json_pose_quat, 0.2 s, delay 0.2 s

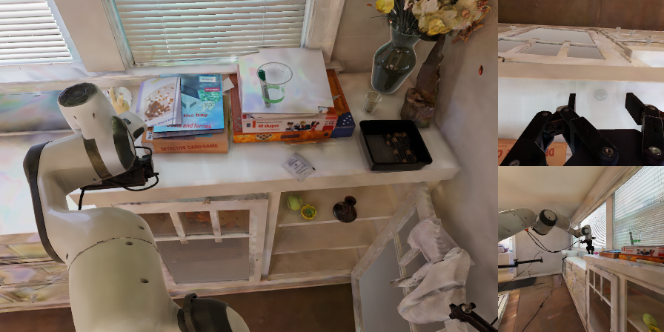R 799 130 415, 13 -3 -99, 20 98 0, 68. Camera 229 1 1135, 56 -21 -80, -33 -94 1
{"arm": {"position": [0.799, 0.130, 0.415], "rotation": [0.068, 0.102, 0.992, -0.009], "gripper": 0.068}}

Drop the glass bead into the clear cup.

{"arm": {"position": [0.801, 0.130, 0.400], "rotation": [0.068, 0.101, 0.993, -0.006]}}
